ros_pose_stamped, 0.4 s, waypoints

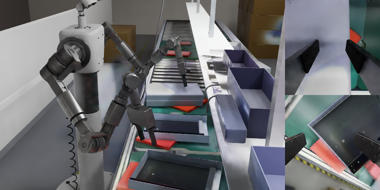R 403 -423 152, 27 1 -96, 62 -77 16, 94. L 593 413 166, 25 0 -97, 2 -100 1, 49. Camera 518 -1776 872, -10 93 -34, 99 10 0
right_pose: {position: {x: 0.4032, y: -0.4229, z: 0.1520}, orientation: {x: 0.931, y: 0.337, z: 0.133, w: 0.040}}
right_gripper: {position: 0.0939}
left_pose: {position: {x: 0.5925, y: 0.4133, z: 0.1662}, orientation: {x: 0.992, y: 0.013, z: 0.124, w: 0.002}}
left_gripper: {position: 0.0491}

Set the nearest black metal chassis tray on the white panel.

right_pose: {position: {x: 0.4032, y: -0.4230, z: 0.1519}, orientation: {x: 0.931, y: 0.336, z: 0.133, w: 0.040}}
right_gripper: {position: 0.0937}
left_pose: {position: {x: 0.6401, y: 0.2170, z: 0.1121}, orientation: {x: 0.987, y: 0.007, z: 0.163, w: -0.007}}
left_gripper: {position: 0.0498}
